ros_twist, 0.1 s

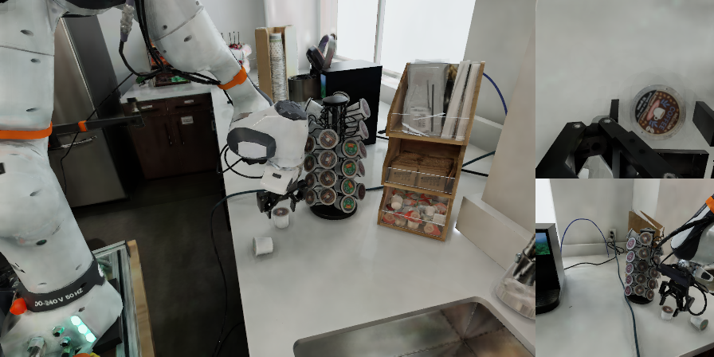R 504 95 46, 2 31 -95, 100 -8 0, 71. Camera 196 -556 561, 34 80 -49, 90 -44 -9

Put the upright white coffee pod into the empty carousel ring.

twist: {linear: {x: 0.000, y: 0.000, z: 0.000}, angular: {x: 0.00, y: 0.00, z: 0.00}}
gripper: {position: 0.030}
